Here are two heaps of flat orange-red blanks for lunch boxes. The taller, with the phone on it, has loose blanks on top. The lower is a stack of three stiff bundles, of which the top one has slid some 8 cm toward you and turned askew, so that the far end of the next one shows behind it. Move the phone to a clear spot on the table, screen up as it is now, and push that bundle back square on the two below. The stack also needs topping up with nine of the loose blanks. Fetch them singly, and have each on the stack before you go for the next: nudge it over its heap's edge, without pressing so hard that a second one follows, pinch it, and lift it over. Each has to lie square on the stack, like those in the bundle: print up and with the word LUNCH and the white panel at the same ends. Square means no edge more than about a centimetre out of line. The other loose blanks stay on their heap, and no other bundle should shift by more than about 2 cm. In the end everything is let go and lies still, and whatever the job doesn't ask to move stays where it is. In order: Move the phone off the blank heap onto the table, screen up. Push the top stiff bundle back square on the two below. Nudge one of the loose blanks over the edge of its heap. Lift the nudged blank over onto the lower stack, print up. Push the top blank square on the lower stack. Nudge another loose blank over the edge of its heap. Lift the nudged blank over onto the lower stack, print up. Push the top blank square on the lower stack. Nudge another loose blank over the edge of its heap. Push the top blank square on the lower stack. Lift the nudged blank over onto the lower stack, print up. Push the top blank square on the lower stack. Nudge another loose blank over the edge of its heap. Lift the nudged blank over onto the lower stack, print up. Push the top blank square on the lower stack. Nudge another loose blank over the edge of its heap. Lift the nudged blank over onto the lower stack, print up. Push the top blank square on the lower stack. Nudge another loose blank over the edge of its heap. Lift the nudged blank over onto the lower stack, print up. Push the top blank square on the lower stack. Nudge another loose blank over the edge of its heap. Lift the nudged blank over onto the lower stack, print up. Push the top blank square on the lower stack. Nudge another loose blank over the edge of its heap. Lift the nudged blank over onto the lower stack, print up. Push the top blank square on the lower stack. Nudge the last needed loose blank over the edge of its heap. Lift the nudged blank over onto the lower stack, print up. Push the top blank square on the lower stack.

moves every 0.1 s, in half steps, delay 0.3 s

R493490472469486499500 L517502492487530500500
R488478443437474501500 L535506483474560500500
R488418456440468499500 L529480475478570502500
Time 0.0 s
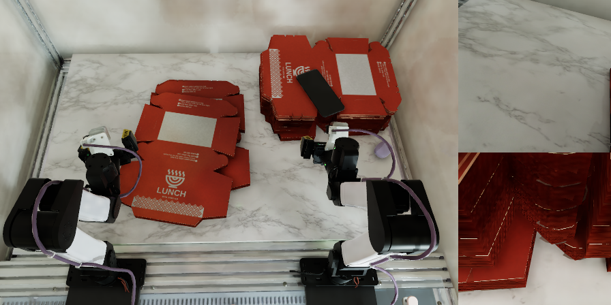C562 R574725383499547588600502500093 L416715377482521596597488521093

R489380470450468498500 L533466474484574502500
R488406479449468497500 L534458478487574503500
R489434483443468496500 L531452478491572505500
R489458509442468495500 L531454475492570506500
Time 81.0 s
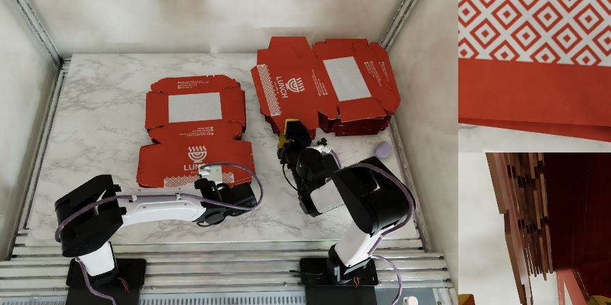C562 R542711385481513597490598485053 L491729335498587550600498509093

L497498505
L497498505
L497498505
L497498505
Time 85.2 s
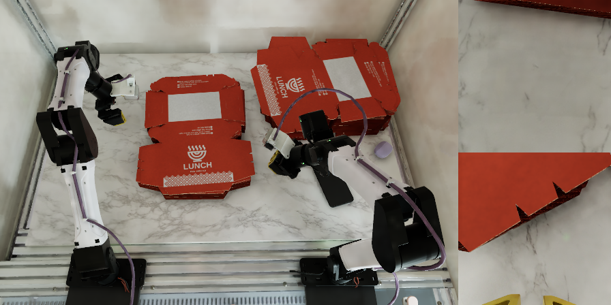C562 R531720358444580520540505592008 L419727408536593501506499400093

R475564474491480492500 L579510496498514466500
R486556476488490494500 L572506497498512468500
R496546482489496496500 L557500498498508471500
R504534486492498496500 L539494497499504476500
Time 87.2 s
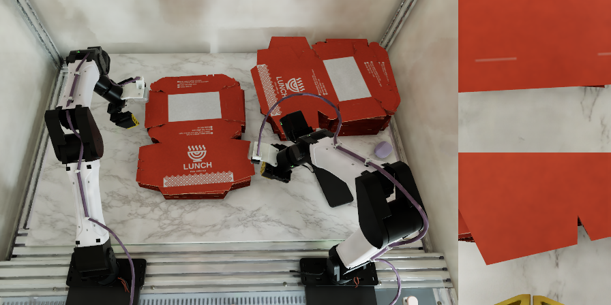C562 R526729355450586507512499599000 L429730407550586496498497400093

L500502503
L497502502
L498502501
hold
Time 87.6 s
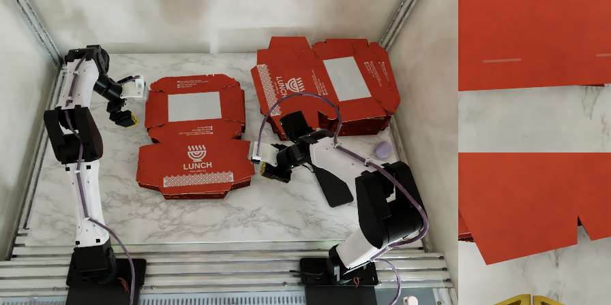C562 R526729355450586507512499599000 L429728407550586497498498400093

hold
R488498504 L505496503
R478494507501502502500 L514490504501498502500
R471496505 L517490505
R469498506 L521492504
R472498509 L524496501
R475498510 L526504497
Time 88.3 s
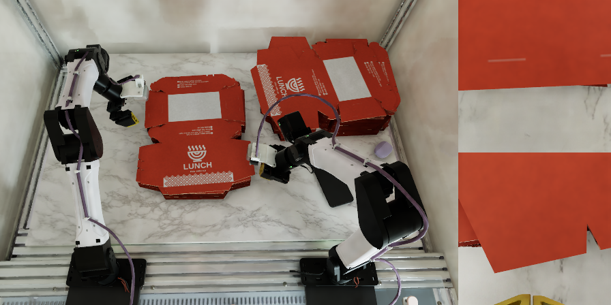C562 R524729354450586506511499599000 L430728408550586498499498400093

R479500509498504501500 L522510495497500500500
R479500506 L520514497
R485500510 L514510499
R487494513 L510508497
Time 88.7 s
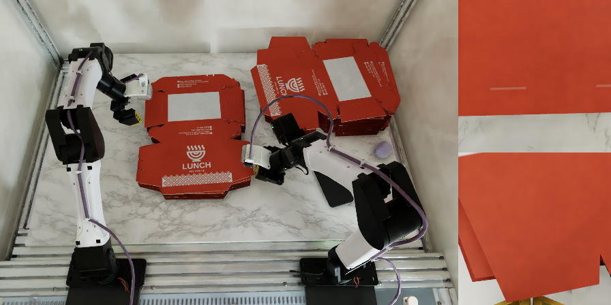C562 R521729353450586506510499599000 L433727408550587499499499400093

R491494515 L509504498
R492494516 L508502497
R492494516 L508502497
R492494516 L508502497
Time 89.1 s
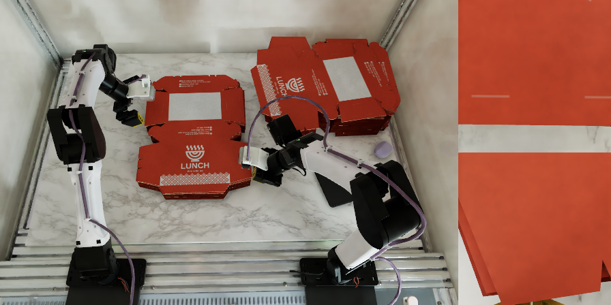C562 R519730352450587505510500600000 L434728408550587499499499400093

R491494515 L506500498
R493492513 L506500498
R493492511
R497496505
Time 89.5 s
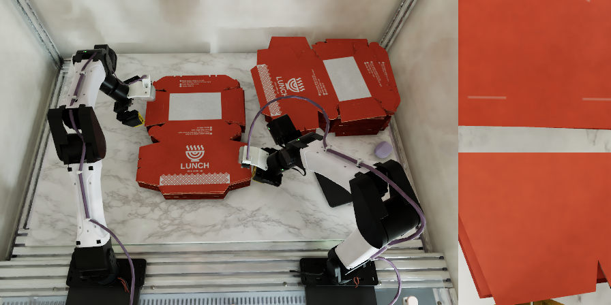C562 R519730352450587505511501599000 L434729408550587498499499400093

R497498502
hold
hold
hold
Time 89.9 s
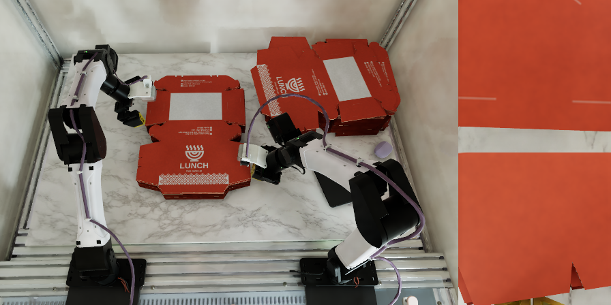C562 R519729354450586506512500599000 L435729408550587498499499400093

hold
R521492491495504504514 L470500498496496501500
R543488484491510507505 L442500497493492501500
R547478491488532517505 L438466498497478500500
R546472494484552525500 L441442496500466500500
R537470492479564532510 L473428478502454496500
R526470497477572536507 L506410475511448494500
R526472500474576538511 L539426456517442489500
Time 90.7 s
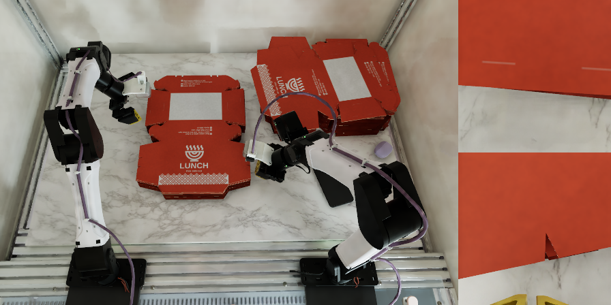C562 R523728355448585510521502598005 L430725408550587502505499400093

R527472502475576540508 L560452447519440485500
R528472503475576543511 L565484431513438484500
R529470505478576543508 L556496435513434487500
R532472508479576545511 L546498436514428489500
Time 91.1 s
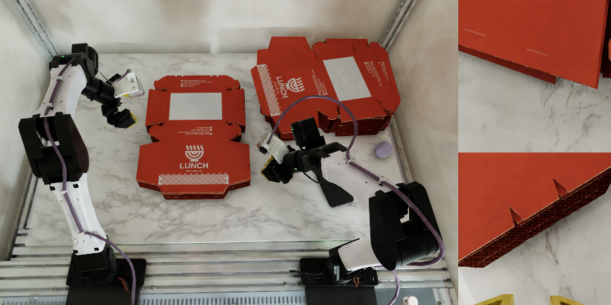C562 R527724355441578521552516584018 L431713396550586514529499404093

R534472511482578545508 L540494435514424489500
R537472514485578545511 L539488433516422488500
R538470516486578547508 L536488436517418489500
R540468525490578549509 L531490432518414491500
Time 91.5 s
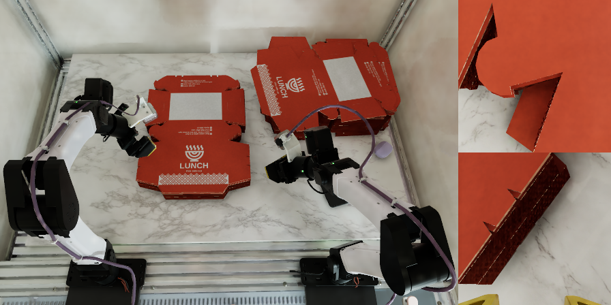C562 R531721356438570536574536557032 L443714374548583528555496417093

R541468529494578551506 L524490430518408491500
R536470536497576554505 L515490429521406491500
R531468539499574554500 L509490427522402493500
R532472544501574556500 L515484429524404489500
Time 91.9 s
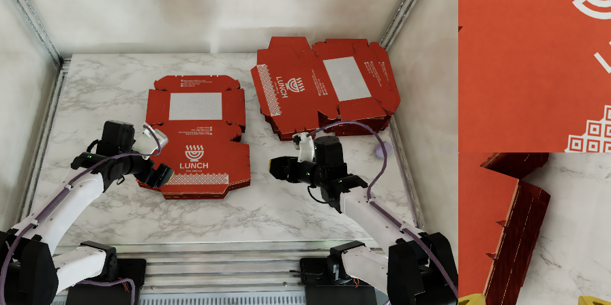C562 R534717357439560552578557526044 L453714353539581545578497437093

R536474546502576557500 L520480428527406486500
R540470545506576562505 L525488425527412486500
R543468545508576562505 L534486427530416484500
R546464542512574564506 L552512424527436492500
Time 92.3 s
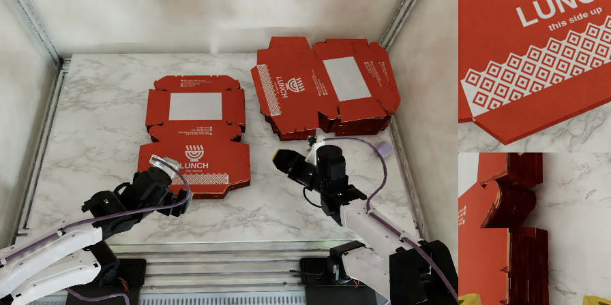C562 R537715361446549569565576497047 L464714334528575559592497461093

R548458541518574565500 L566538412522456498500
R547458537521568565500 L540526448519468498500
R546458532522564564500 L509502493518474494500
R535452538526552556500 L492480522518478494500
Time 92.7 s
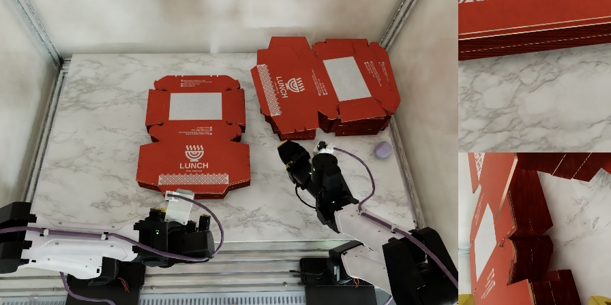C562 R540714366459537583538590478054 L475719316512573567599499483093

R523448545528540549500 L495478522517488499500
R516456553527526537500 L499480521515494503500
R513456561526518530500 L500482520517496505500
R508462562523514523500 L501486517515498506500
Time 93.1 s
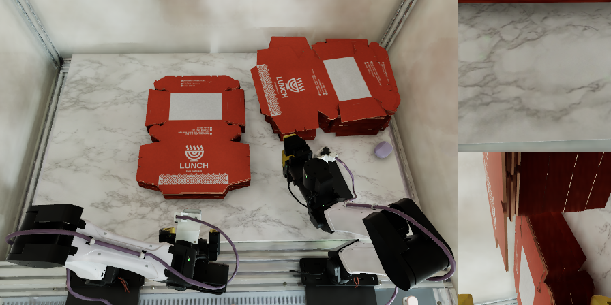C562 R542713372474526593508597475055 L478723309507572569600496493093

R506476559518512516500 L498494514511498507500
R511480537514510512500 L497498510505500506500
R516478520512510509500 L498498504
R521474507512508506500
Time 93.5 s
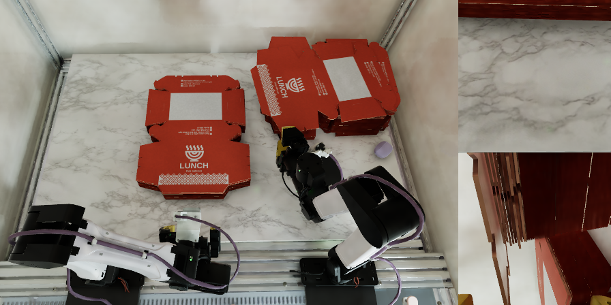C562 R540714380477519595495598479055 L479721311506569573600496496093

R522476505510508503500
R522478505508508501500
R522482505508508501500
R517482502508508501500
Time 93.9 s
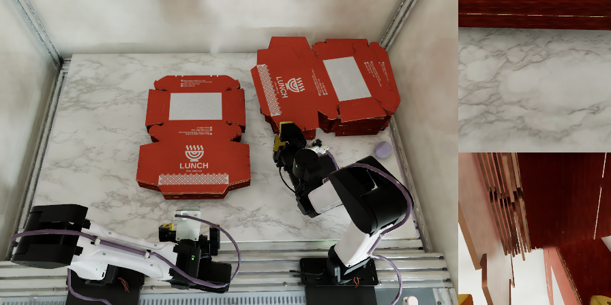C562 R539714383477516596492598481055 L478720312504567574600498496093

R513486500506506501500
R509494498
R508500497
R506500498
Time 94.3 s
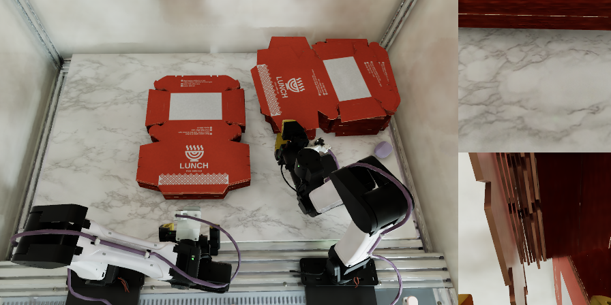C562 R540712384478513597490598484055 L478720312504567574600498496093

R505500496
R502500496
R502500496
hold
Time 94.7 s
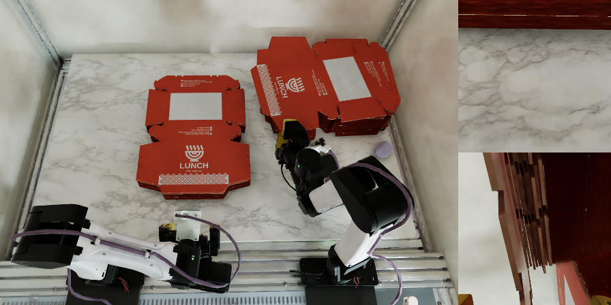C562 R541711385480513597490598485055 L478720312504567574600499496093

R500504497
R499504498
R499504498
R499504498
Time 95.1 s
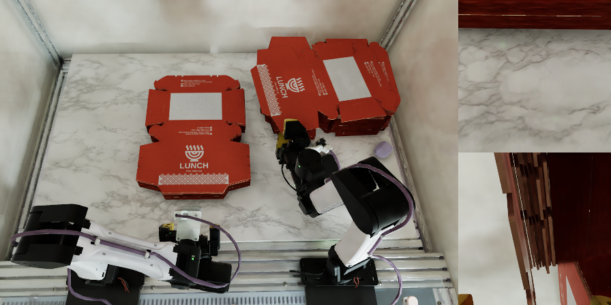C562 R541711384480512597489598486055 L478720312504567574600499496093

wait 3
R500496497509498483460
R502488496520496464460
R503488495521498471465
R502492496516498485485
R500490497511500494500
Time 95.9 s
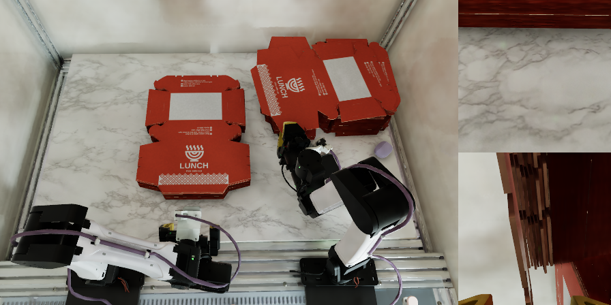C562 R542711384480512597494599487026 L478720312504567574600499496093

R500494497506500498500
R491470502507496499500
R484448505508492501500
R467452480504472502500
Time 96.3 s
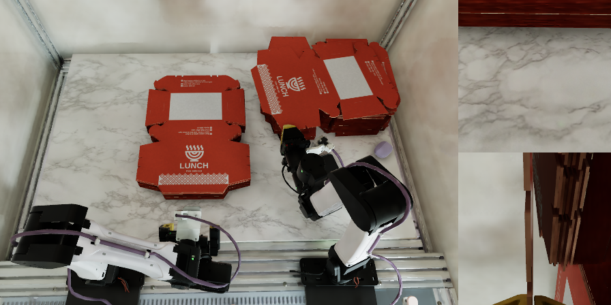C562 R542708383480505598503600495001 L478720312504568574600499496093

R450470456498452501500
R443492438493440498500
R441510429491436495500
R439508426492434496500
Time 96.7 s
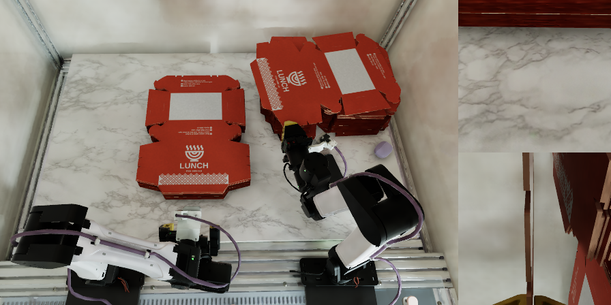C562 R541700382476500597501600500001 L478720312504568574600499496093

R438502424496434498500
R438500424500434500500
R442500426503434500500
R444508429500434500500
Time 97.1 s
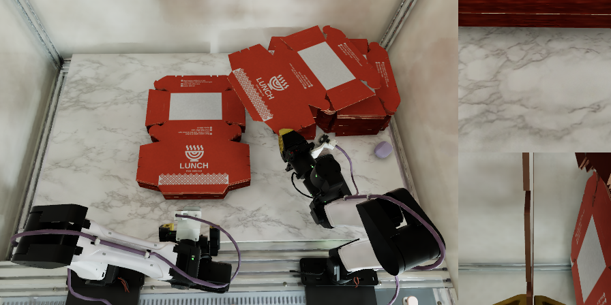C562 R535698372452501588501600499001 L478720312504568574600499496093

R447510430500434500500
R445498437506434501500
R447488442508434501500
R449488446510436503500
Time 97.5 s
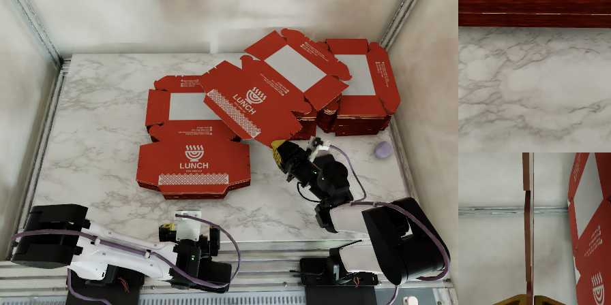C562 R529699363430502572502600498001 L478720312504568574600499496093

R452482449514436504500
R451492444512436503500
R450502437511434501500
R452510433508434501500
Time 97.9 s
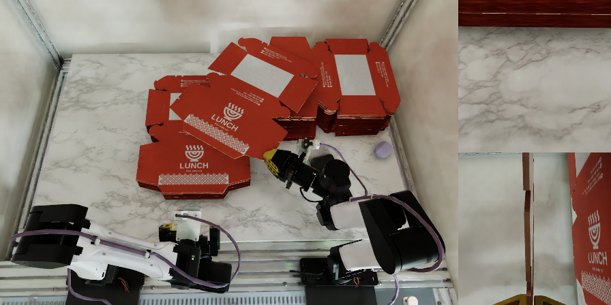C562 R523701355413503550502600497001 L478720312504568574600499496093

R453516430504434499500
R458512437506440498500
R461508441506444498500
R473522463510458497500
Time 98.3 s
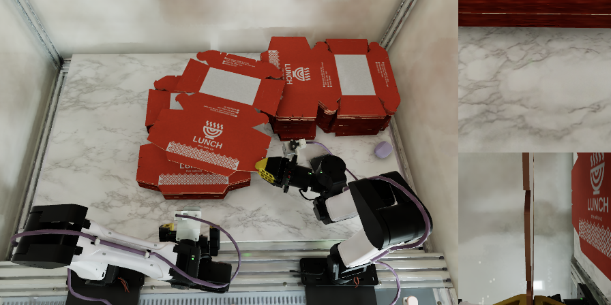C562 R517704347403502525502600497001 L478720312504568574600499496093

R482542481512472496500
R489572489501482494500
R491584492495486494500
R491558492498488497500
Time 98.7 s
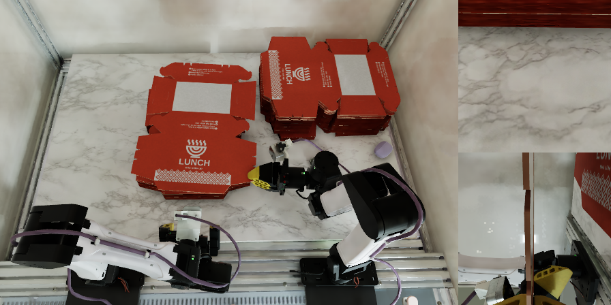C562 R513705340400503504503600503001 L478720312504568574600499496093

R492522493504490499500
R492500493507490502500
R492498493504490502500
R492498493504490502500
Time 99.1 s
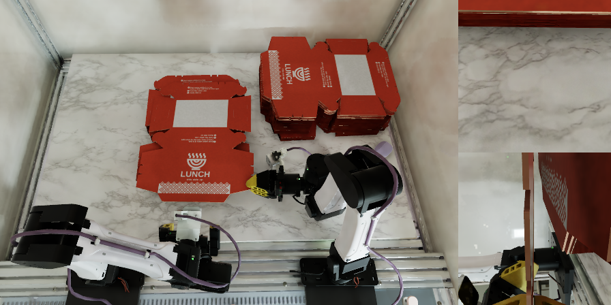C562 R512717340400507502507600498001 L478720312504568574600499496093

R492498493504490502500
R492500493501490502500
R495502494500492500500
R498506494
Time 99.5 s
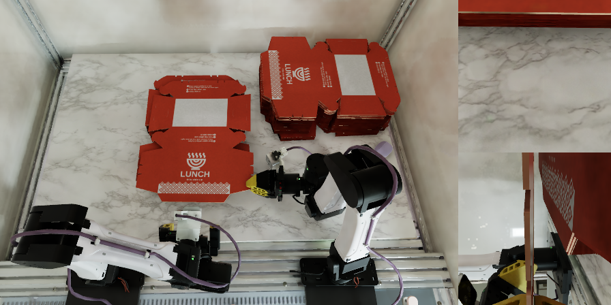C562 R512717340400507501507600500001 L478720312504568574600499496093

R499506496
R499508498
R500508500
R501506502
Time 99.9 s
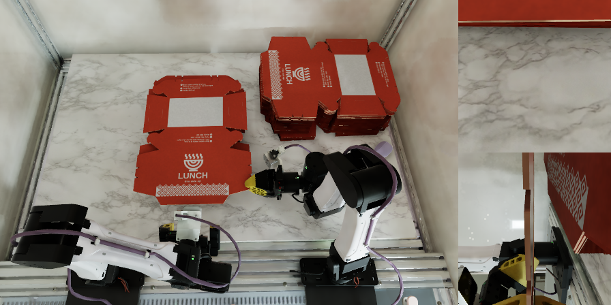C562 R511716339400506497506600503001 L478720312504568574600499496093

hold
hold
hold
hold
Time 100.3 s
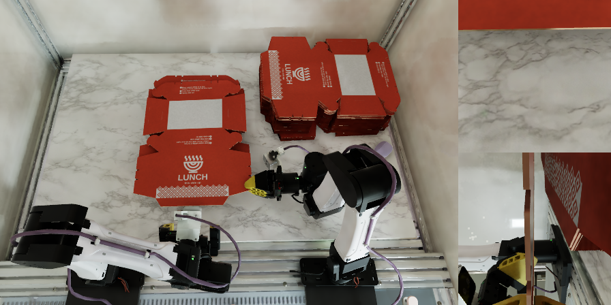C562 R511717339400506497506600501001 L478720312504568574600499496093

hold
hold
R505506503503502500500
R508516504506502501500
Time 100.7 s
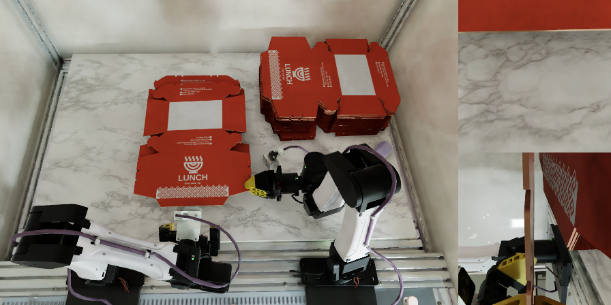C562 R511717339400507497507600500001 L478720312504568574600499496093

R507524505504502499514
R505524506507502499509
R505526506503502498517
R505528506502504496510
R503518508503504495524
R505512509502506493518
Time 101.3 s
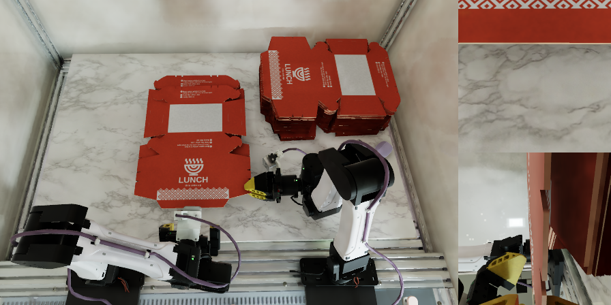C562 R511721339400508496508600500013 L478720312504568574600499496093

R528510506498516491509
R552508502495528491500
R563502499497532492500
R558500495498528494500
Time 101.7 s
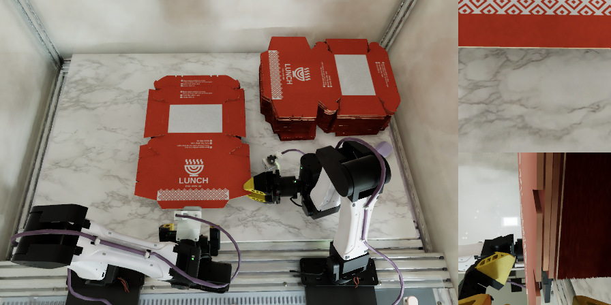C562 R512724339401510496510599501038 L478720312504568574600499496093

R534498498501518494500
R518498501502512496500
R509502498498508497500
R508506497496506498500
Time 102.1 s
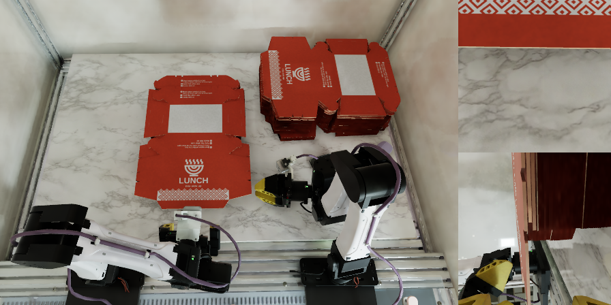C562 R520724339401513508513599499038 L478720312504568574600499496093

R508506497495506497500
R508506497495506497500
R507504499496506498500
R504502502
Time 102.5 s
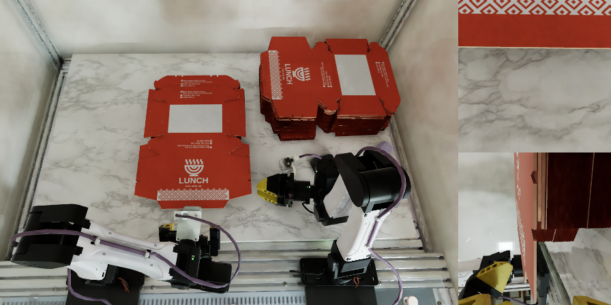C562 R520724339401513510513599501038 L478720312504568574600499496093

hold
hold
hold
hold
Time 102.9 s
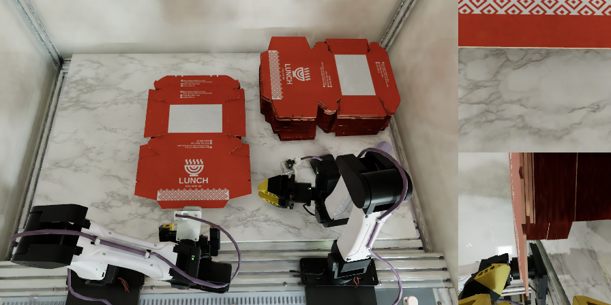C562 R521725339402514512514599498038 L478720312504568574600499496093

hold
hold
hold
hold
